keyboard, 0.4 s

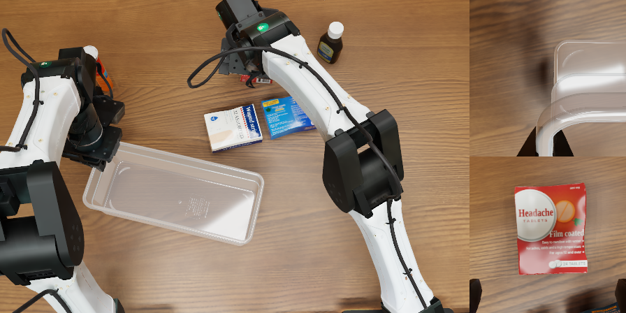R 40 843 490, 2 92 39, 99 3 -12, 97. L -260 835 276, -4 98 -19, 97 -1 -23, 9. Camera 923, 0 94 33, 100 0 0

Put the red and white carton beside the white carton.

L> x9
